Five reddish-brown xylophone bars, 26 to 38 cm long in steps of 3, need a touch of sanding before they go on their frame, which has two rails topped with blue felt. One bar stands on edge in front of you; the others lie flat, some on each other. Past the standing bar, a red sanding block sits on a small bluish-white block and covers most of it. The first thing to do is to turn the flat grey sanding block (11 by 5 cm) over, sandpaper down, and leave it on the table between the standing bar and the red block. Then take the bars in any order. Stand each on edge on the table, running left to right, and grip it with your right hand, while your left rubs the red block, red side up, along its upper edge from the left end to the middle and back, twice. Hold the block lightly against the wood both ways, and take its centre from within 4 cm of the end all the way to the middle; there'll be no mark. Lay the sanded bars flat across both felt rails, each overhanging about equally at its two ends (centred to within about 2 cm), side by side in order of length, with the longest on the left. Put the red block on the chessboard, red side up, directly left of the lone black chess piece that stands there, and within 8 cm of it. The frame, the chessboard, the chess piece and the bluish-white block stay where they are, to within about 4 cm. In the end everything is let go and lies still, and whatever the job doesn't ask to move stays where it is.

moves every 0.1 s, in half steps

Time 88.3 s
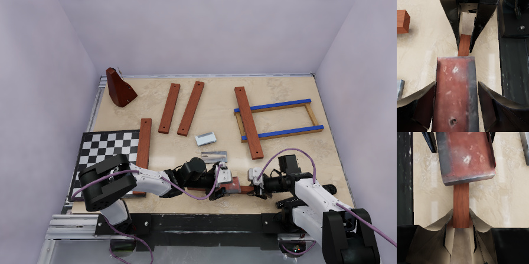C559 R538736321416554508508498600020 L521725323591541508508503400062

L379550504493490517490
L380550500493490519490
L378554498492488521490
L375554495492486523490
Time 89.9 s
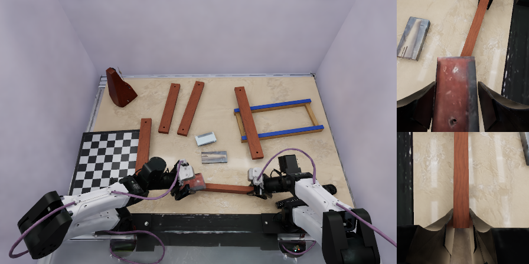C559 R538736321416554508508498600020 L487723325585547523525501403062

L499498504
L501496504
L502496501
hold
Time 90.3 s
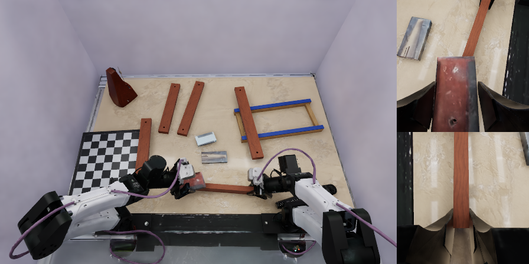C559 R538736321416554508508498600020 L487722326585548522525501403062

hold
hold
hold
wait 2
L508490515502502499490
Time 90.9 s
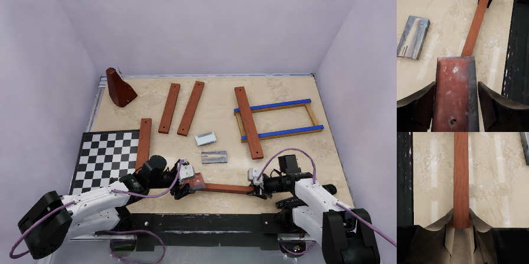C559 R538736321416554508508498600020 L487722325585549521524501403062

L515482529505504497490
R499500496492500500490 L530470573508502494490
R498500491483498502490 L541460607511502491490
R500498492464498503490 L552468641513498489490
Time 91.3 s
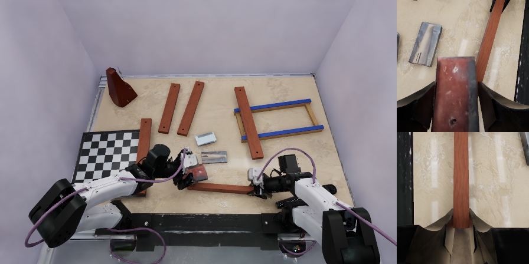C559 R538736321416554507508500600020 L490721337584549523526500403062

R500494494447498504490 L560472660518498488490
R502492494430498506490 L561484662518500488490
R502490494424498506490 L559492663518498488490
R501490496428498505490 L554498656515498490490
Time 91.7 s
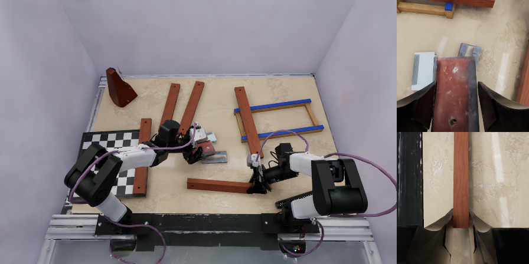C559 R538735323415552491508530595020 L497721360584547527529503404062

R502492499436498505490 L550504649513498491490
R504496501456498502490 L541510613508500492490
R505498505470498502490 L531516583505500495490
R504500507492496500514 L517518538
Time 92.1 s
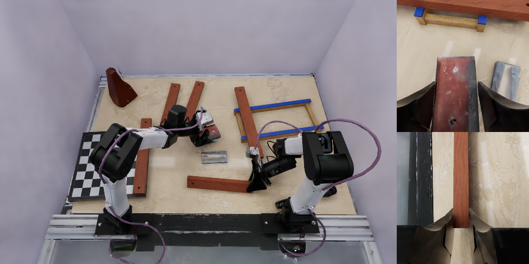C559 R538735324413545478508556582020 L504726382584545531532504405062

R505500512509496498507 L511516513501502498490
R504498516524496496522 L506506502
R501496527538498498514 L506496502
R502494532548498499529 L506492502
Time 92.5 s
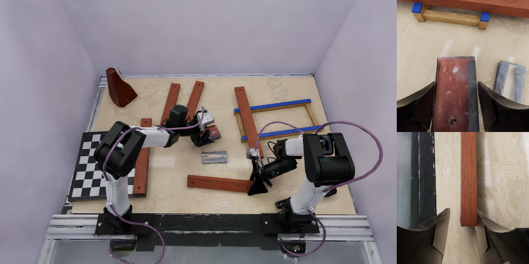C559 R538735322414547478508555583042 L504728382584546530532503405062

R502494544555500496519 L506492502
R499488548551502495531 L506492502
R496484553549506495520 L506492502
R479464561543512487518 L504492501
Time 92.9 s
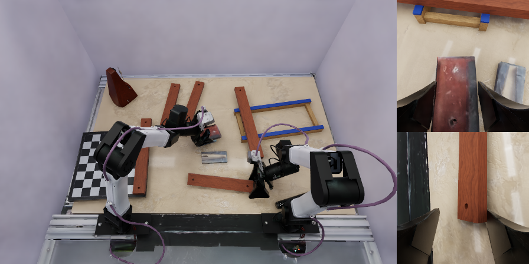C559 R539734324417554488511537592075 L505727382584545530532504405062

R461444566536518481506 L502496501
R420426571540526476500
R389418577543534470500
R364436564547530465494
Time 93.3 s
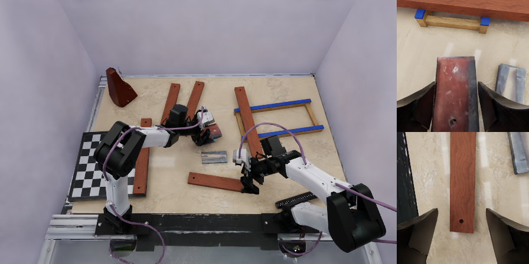C559 R529728328429571501514513598079 L505727383585543530531505405062

R355450560550526462494 L499504498
R368466551540516469493 L499504498
R384476538529508479500 L499504498
R424482533517508492500 L499504498
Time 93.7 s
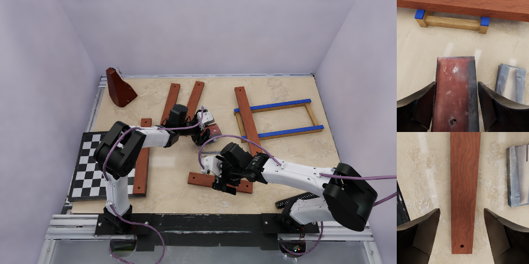C559 R514729329447584511513495599072 L505727383585543530531505405062

R448484523508506502500 L499504498
R459474520505504512500 L499504498
R458466517504502516500 L499504498
R454462516503500518500 L499504498
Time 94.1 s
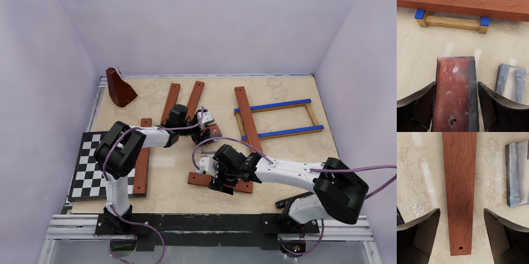C559 R514732330454588515515491598072 L505727383585543530531505405062

R453460514503498519500 L499504498
R453460514503498519500 L499504498
R453460512503498519500 L499504498
R458464509503498519500 L499504498
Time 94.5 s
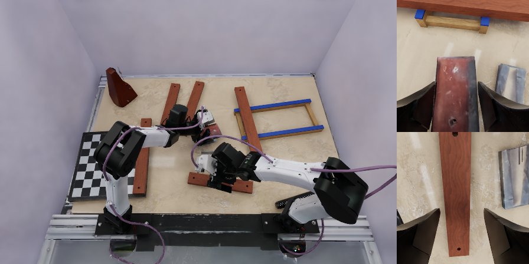C559 R511729332451586517516490598072 L505727383585543530531505405062

R468476504500496515500 L499504498
R482488497499496510500 L499504498
R490494497 L499504498
R494496498 L499504498
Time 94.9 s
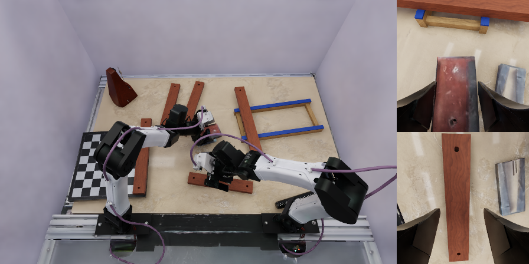C559 R508727332447583516516491598072 L505727383585543530531505405062

L499504498
L499502498
L499502498
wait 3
R504506499499502496500 L499504498
R507514498497502495500 L499506498
R514534495493502488500 L499516498496500499490
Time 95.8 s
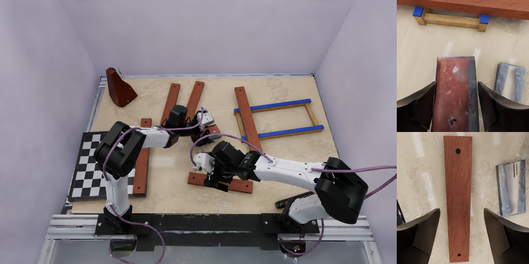C559 R507727332446583516515491598072 L505728382585544530531504405062

R518554495488502482500 L499522498
R523568492486502477500 L499532498494500498490
R525572490484502475500 L497536495492500500490
R522554494488502482500 L498524499494498498490
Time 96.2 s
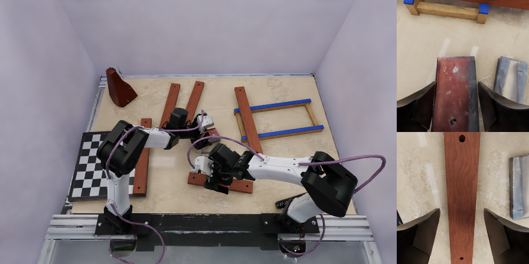C559 R509734331453588511515496599072 L504732381584546528531502405062

R517536498491502487500 L499514502
R513522499494502490500 L498514501496498499525
R510516501496502493500 L498512501496498499525
R510514501498502493500 L498512501496498499524
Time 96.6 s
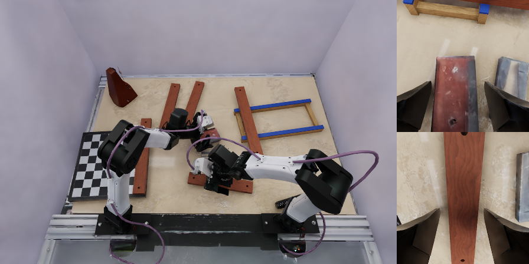C559 R510737330456589509514497599072 L504733381584546528531501405085

R510514501497502495500 L498508501
R508512500497502495500 L499494504501498498500
R508512502497502495500 L499482504503498497500
R508510502 L498452508508496494500
